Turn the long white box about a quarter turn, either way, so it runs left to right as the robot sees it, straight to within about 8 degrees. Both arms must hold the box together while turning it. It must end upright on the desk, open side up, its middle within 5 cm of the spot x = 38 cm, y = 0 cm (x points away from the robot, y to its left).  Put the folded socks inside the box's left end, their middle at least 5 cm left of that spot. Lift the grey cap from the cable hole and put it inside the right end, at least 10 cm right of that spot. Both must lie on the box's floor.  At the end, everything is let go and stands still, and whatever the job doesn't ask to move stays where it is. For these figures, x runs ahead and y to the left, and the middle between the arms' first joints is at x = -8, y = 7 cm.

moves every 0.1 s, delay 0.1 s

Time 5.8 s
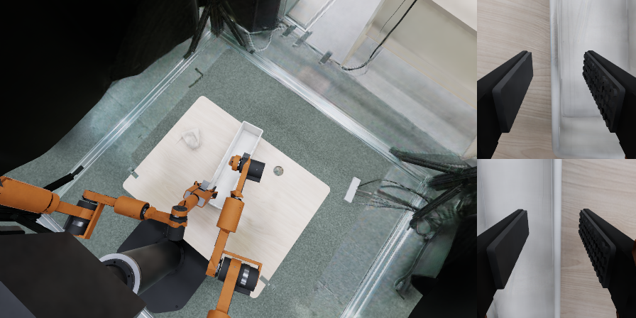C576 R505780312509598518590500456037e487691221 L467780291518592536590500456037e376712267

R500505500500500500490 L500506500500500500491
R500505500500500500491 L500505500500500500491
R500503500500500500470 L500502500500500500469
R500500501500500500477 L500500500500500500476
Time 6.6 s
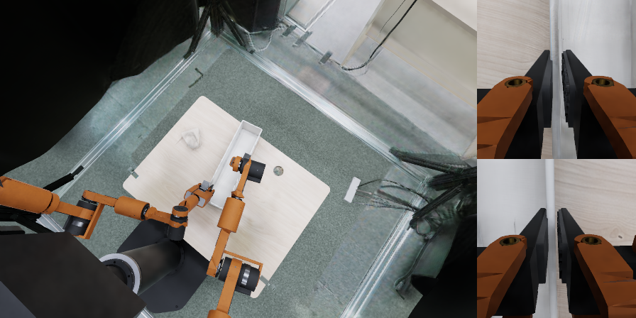C576 R506782312509598519590501456006e487691221 L467782291518592536590499457006e376712267

R500497500 L500498500
R499495500 L500495500
R500488500 L500488500
R500482500 L500482500
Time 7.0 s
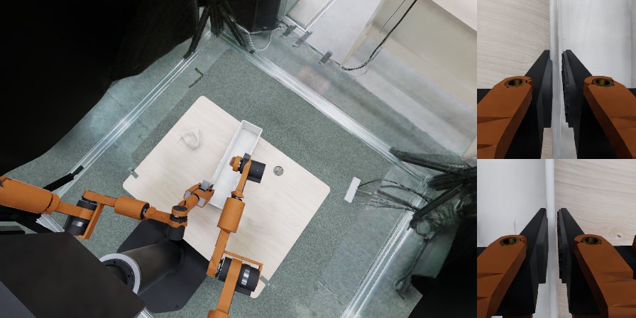C576 R506781312509598519590500456006e487691221 L467781291518592536590499456006e376712267

R500490499 L501489500
R500498500e505501499 L500497500
Re506500499
hold
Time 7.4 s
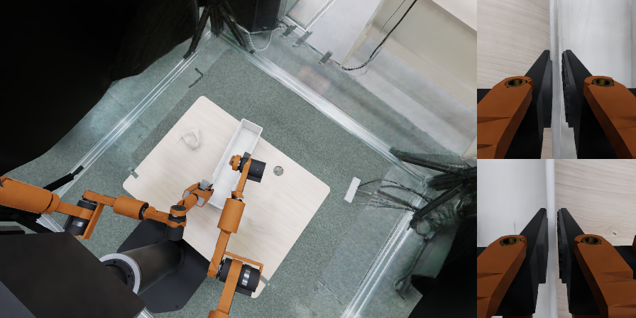C576 R506777312509598518590500456006e488692220 L467777291518592536590499456006e376712267

hold
hold
R500500498500502500494 L498500500500502500494
R500499496500504500494 L497500501500504500494
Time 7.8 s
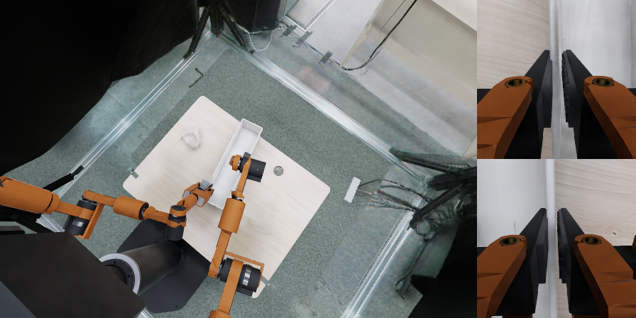C576 R506777312509598519589500455006e488692220 L467777291518592536590499456006e376712267

R499500492500508500494 L493500503500508500494
R498501489500510500494 L491500504500510500494
R497501488500512500494 L490501506500512501494
R496500487500513500494 L489501507500513500494
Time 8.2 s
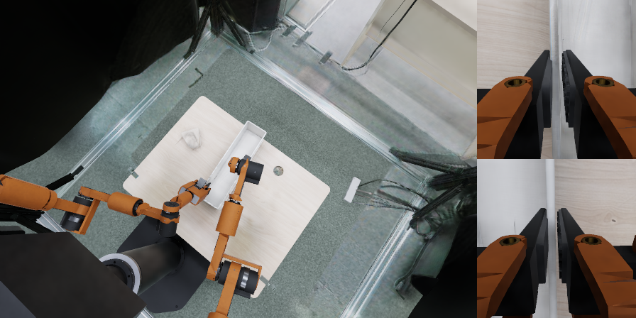C576 R506776309511598518584501446006e487694218 L465776292522591534585500447006e371715270

R497500491500509500494 L492500505500509500494e483507500
R496501490500509500494e503506494 L493501505500509500494e485506497
R497501487500512500494e503508492 L492501506500512500494
R498501491500509500494 L493501506500509500494
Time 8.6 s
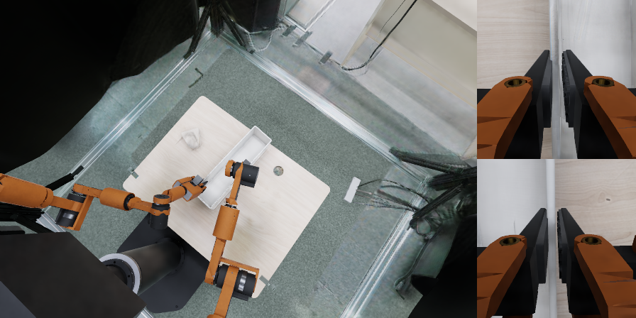C576 R504776304514598515573500431006e485698215 L461776295528591529573500432006e363718274

R496500491500509500494 L494501506500509500494
R496499488500512500494 L493500508500512500494e484504506
R496500491500509500494 L494501506500509500494e488504498
R496501491500509500494 L495501505499508500494
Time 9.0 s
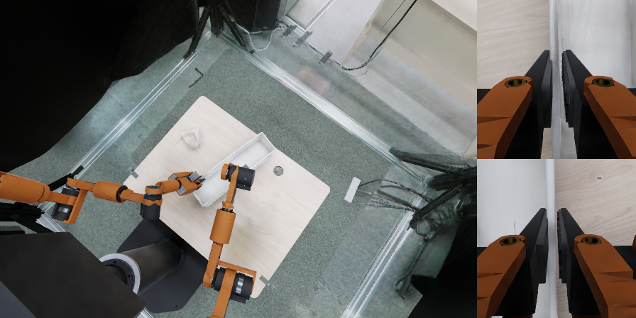C576 R503776300516598513560501420006e483700212 L459776298532591525561500421006e357719279

R495501488500513500494e502504495 L495500508500512500494
R496500492500508500494e506503497 L497500507500509500494
R497500491500508500494 L497500508500509500494e493501503
R495500489500513500494 L497500509500513500494e491501504
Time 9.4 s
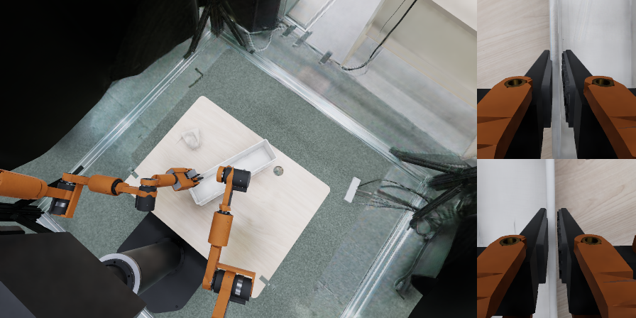C576 R501777296518598511548501412006e483702211 L457776300536591520548500412006e352719283

R495501492499509500494 L498501506499508500494
R495500492499508500494 L498501507500509500494
R494500489500512500494e501504496 L499500509500513500494
R495500492500508500494e505503496 L498500508500509500494e497499505
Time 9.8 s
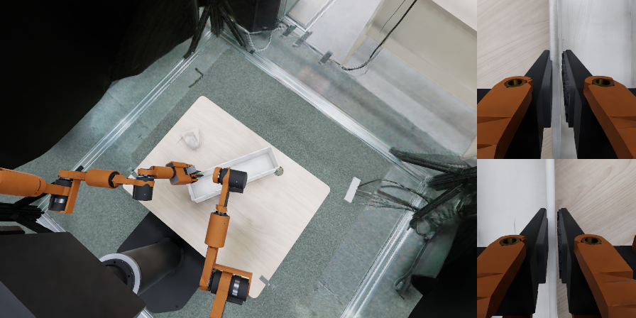C576 R499777292519598507533500406006e481702210 L457776303539591513533500406006e350719287

R495500492500508500494 L500500507500508500494e498499503
R493500489500513500494 L501500507499512500494
R496500493500509500494 L500500507500509500494
R495500493500508500494 L501500508500509500494
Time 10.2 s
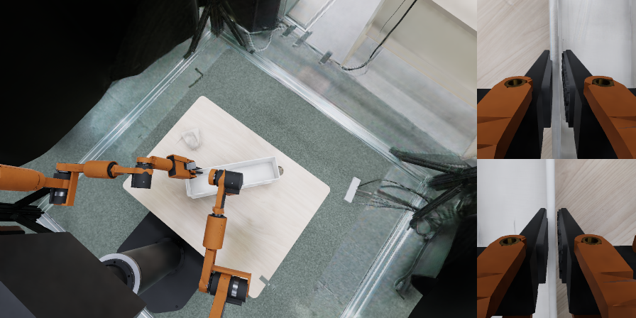C576 R497776288520598504519500402006e480703209 L457776306540591507519500402006e348718292

R492501490500513500494e501502498 L503500509500513500494e501493517
R494501493500508500494e505501499 L502499507500508500494e502497508
R495500493500508500494 L503499506499507500494
R493500491500513500494 L505500508500513500494
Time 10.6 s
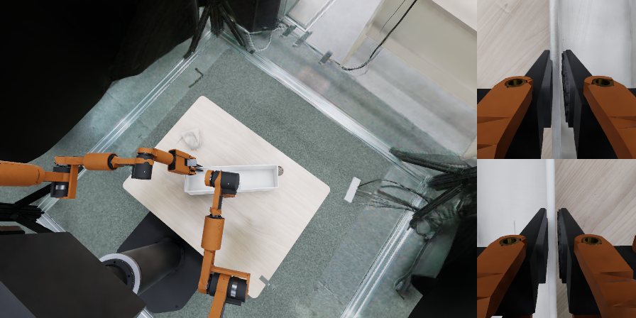C576 R495777285521598501502500400006e479704208 L458776309541591501503500400006e348715299

R491500490500515500494 L507499510500515500494
R491500490499515500494 L507499510500515500494
R491500490499514500494e501500501 L509499509500515500494
R491500490500514500494e502501499 L510499509500515500494
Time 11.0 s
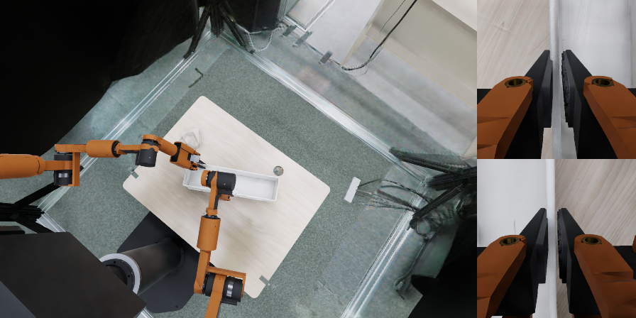C576 R492777281520598497483500401006e477704208 L460776312540591493483500401006e350711307

R492500491500514500494 L511499508500514500494
R491500492500515500494 L512499507500514500494
R491502492500515500494 L512502505499515500494
R491505492500514500494 L512503505499514500494
